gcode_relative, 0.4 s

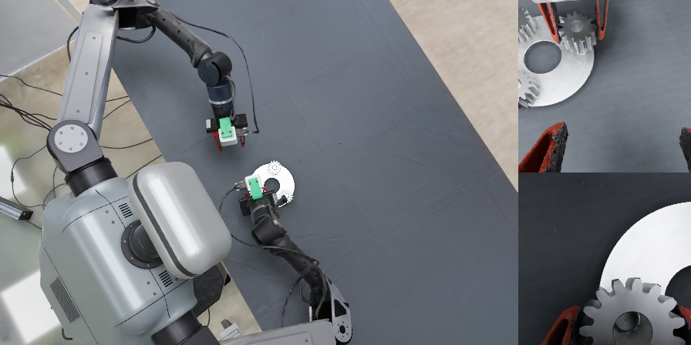R 277 -2 46, 14 49 -86, 96 -27 0, 42. L 285 143 138, -25 -66 -71, -93 36 -1, 56. Camera 246 -61 1231, 6 9 -99, 86 -52 0

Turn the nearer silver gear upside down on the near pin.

T1 G91 G1 X-0.1 Y0.2 Z-0.4 A0.0 B0.0 C0.0 S0.0
T2 G91 G1 X0.0 Y0.0 Z0.0 A0.0 B0.0 C0.0 S56.3
